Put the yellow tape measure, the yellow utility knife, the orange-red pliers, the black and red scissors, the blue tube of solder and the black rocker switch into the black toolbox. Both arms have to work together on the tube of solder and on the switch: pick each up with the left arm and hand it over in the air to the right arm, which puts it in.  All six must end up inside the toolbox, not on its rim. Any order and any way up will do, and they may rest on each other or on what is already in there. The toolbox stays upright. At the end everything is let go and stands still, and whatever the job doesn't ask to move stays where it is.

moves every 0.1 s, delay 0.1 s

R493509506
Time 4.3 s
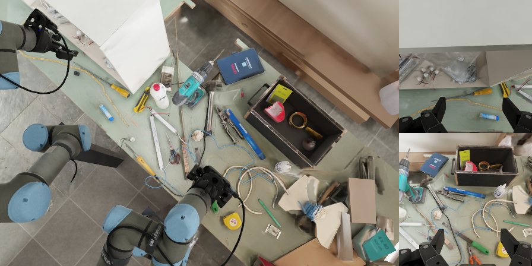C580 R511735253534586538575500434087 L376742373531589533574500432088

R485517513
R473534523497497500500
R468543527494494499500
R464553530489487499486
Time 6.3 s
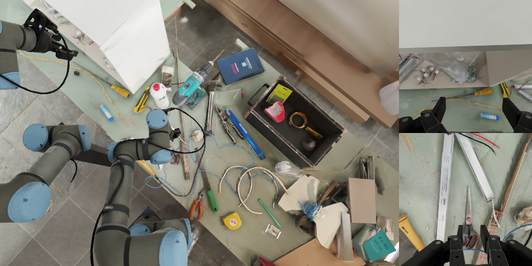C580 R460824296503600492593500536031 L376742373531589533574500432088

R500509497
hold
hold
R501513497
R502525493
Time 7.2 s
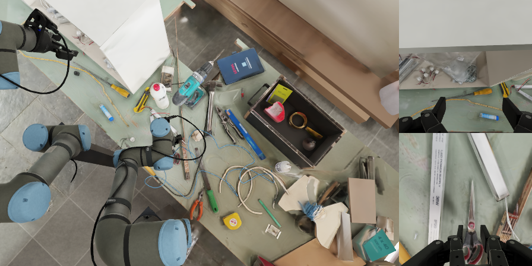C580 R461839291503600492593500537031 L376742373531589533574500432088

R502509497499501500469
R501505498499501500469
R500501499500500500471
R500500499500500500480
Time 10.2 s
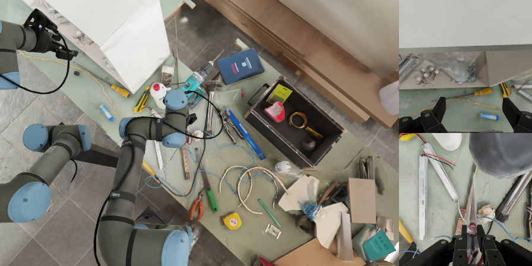C580 R481804309503600492594500535019 L376742373531589533574500432088

R576488497
R576492498
R577492498500501500490
R576494498
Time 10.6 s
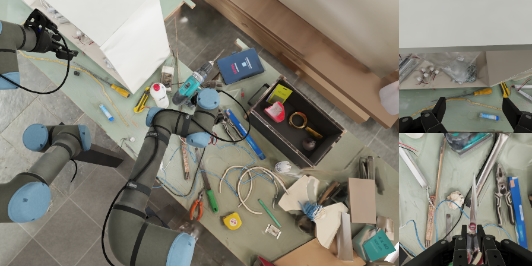C580 R509800308503600492594500533019 L376742373531589533574500432088

R576494497500502500490
R576494497
R576493496
R576493496500501500490
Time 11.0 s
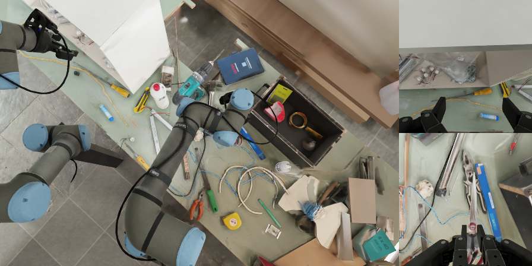C580 R537797307502600492595500531019 L376742373531589533574500432088

R576494496
R577496497500502500490
R576497497
R576498497
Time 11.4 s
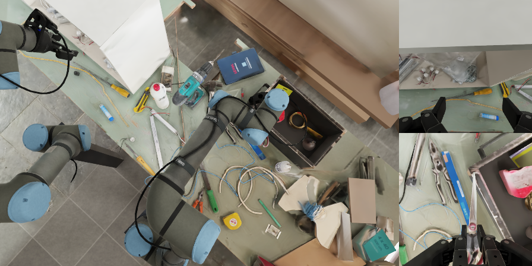C580 R564795306502600492595500530020 L376742373531589533574500432088

R576498496499501500490
R574499496
R573500495
R562507494
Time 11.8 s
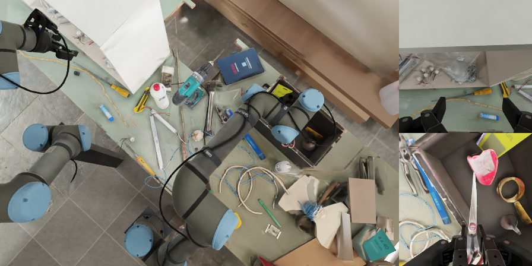C580 R592794304502600491596501528020 L376742373531589533574500432088

R554513494
R534531495
R523545497
R508560498
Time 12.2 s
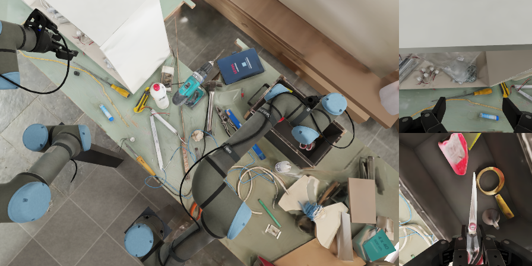C580 R609801303502600491596501528020 L376742373531589533574500432088

R504563499
R500563499
R500559499
R500549499
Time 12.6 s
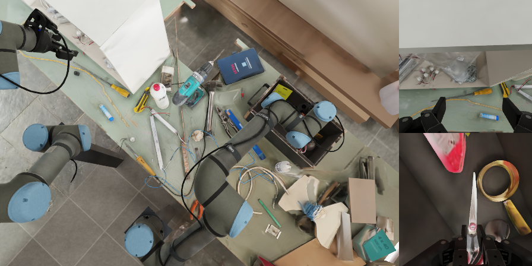C580 R610823303502600491596501528020 L376742373531589533574500432088

R500541499
R501528500
R501521499
R500511499500501499516
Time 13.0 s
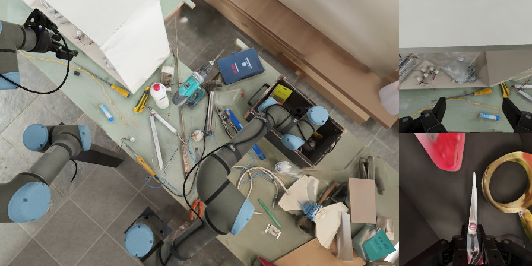C580 R611837303502600491596501528020 L376742373531589533574500432088

R500506499500501500516
R500502499500501500516
R501498501500500500508
hold
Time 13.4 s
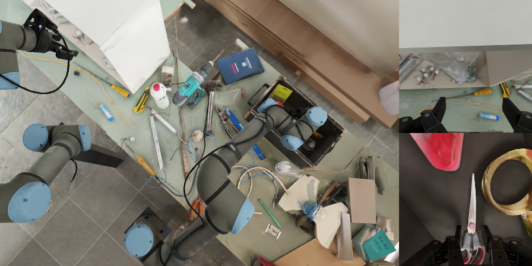C580 R611839302502600491596500528036 L376742373531589533574500432088

hold
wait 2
R500487500 L502511491
R500474500 L503522482
R500451500 L505543470496493499500
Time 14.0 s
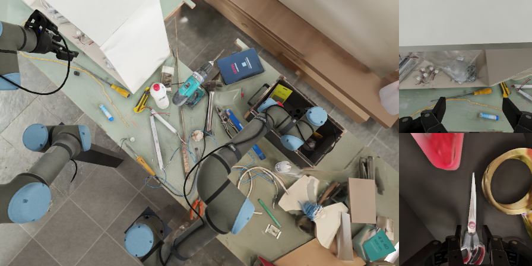C580 R611837302502600491596501528036 L376744372531589533574500432088

R500436501 L505555465492486499500
R500427500 L506566462486475498486
R500427500 L506568463482468498486
R494440495 L505569464480460499473
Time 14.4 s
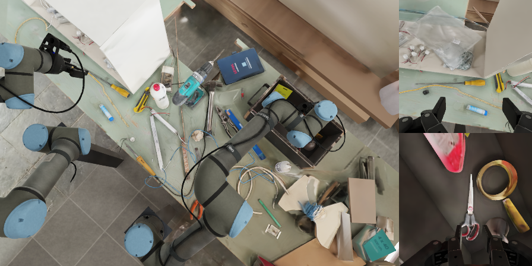C580 R610816302502600491596501528036 L378764359526592528586491450081

R487454490 L505569464479456500486
R470474477 L505569464480454502474
R458485469 L505570464481453503485
R446494460 L505570465484455505482
